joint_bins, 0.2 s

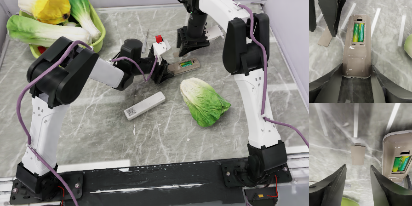R joints 14 146 132 -76 0 100, 480 -149 30, 1 1 -100, -100 -9 -1, 44. L joints -37 131 69 42 34 12, 396 -88 23, 30 -91 -29, -95 -31 0, 49. Camera -130 9 715, 48 -4 -87, -8 -100 0

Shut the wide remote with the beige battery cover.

128 128 128 128 128 128 129 128 128 128 128 128 128 101
